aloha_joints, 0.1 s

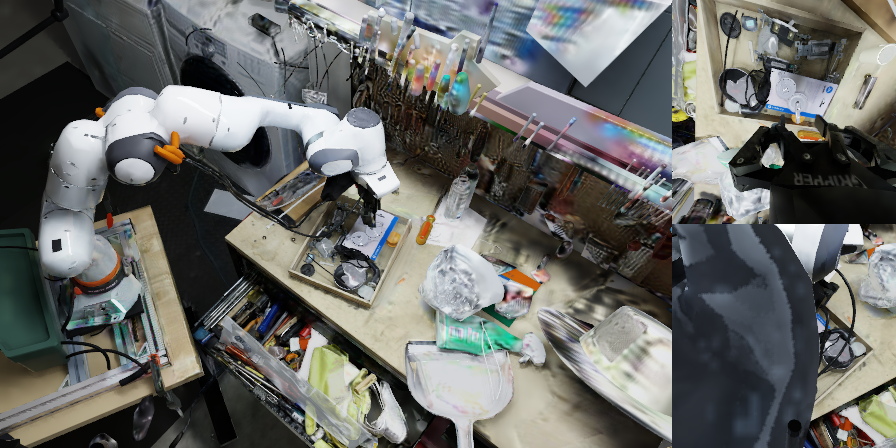R joints -9 29 -5 -89 -1 126 25, 705 -172 133, 11 -9 -99, 62 78 0, 56. Camera 305 -857 1227, 22 53 -82, 92 -39 0
[-0.157, 0.504, -0.084, -1.551, -0.021, 2.196, 0.442, 0.64]

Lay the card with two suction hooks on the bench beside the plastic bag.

[-0.158, 0.515, -0.082, -1.580, -0.021, 2.237, 0.435, 0.39]
